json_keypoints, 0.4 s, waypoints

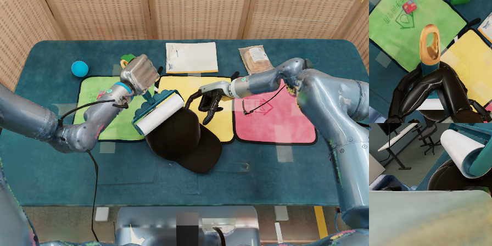R 430 -29 134, -67 69 -27, 72 52 -47, 96, tips -18 78 133, -24 158 136, -35 86 99, -47 84 79, -64 80 72. L 497 148 213, 24 15 -96, 67 -74 5, 25, tips 26 95 108, 50 122 128, 46 83 83, 57 81 65, 70 83 52. Camera -5 4 844, 50 1 -87, 1 -100 0
{"right": {"points": [511.0, -111.0, 166.8, 388.6, -58.6, 161.4, 471.5, 1.3, 107.0], "thumb": [-17.6, 78.0, 133.1], "index": [-24.2, 157.6, 136.1], "middle": [-34.8, 86.0, 98.5], "ring": [-46.5, 84.0, 79.3], "little": [-63.8, 79.8, 72.5]}, "left": {"points": [468.4, 129.7, 328.2, 511.9, 131.3, 214.1, 481.5, 164.7, 211.9], "thumb": [26.4, 95.5, 108.4], "index": [50.0, 122.3, 128.2], "middle": [46.5, 82.9, 83.0], "ring": [56.6, 81.0, 65.3], "little": [70.1, 83.2, 52.2]}}

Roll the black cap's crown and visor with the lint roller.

{"right": {"points": [510.9, -111.0, 166.7, 388.7, -58.4, 161.2, 471.2, 1.2, 107.0], "index": [-24.2, 157.7, 136.1]}, "left": {"points": [416.4, 82.3, 329.8, 468.1, 95.7, 220.6, 442.5, 125.1, 219.1], "thumb": [26.7, 95.1, 109.1], "index": [50.0, 122.6, 128.3]}}
